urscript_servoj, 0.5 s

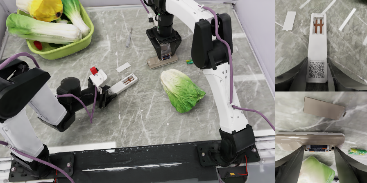R joints 19 146 133 -79 0 3, 426 -152 36, -2 -1 -100, 30 -95 0, 62. L joints -32 105 13 73 23 7, 264 77 23, 55 -79 -29, -82 -57 0, 35. Camera -130 9 715, 48 -4 -87, -8 -100 0
servoj([0.3344, 2.5452, 2.3231, -1.3838, 0.0015, 0.0455]) # right
rq_move(72) # right
servoj([-0.5613, 1.8321, 0.2211, 1.2794, 0.4065, 0.1230]) # left
rq_move(152) # left

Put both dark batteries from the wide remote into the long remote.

servoj([0.3355, 2.5401, 2.3299, -1.3860, -0.0047, 0.0440]) # right
rq_move(71) # right
rq_move(196) # left
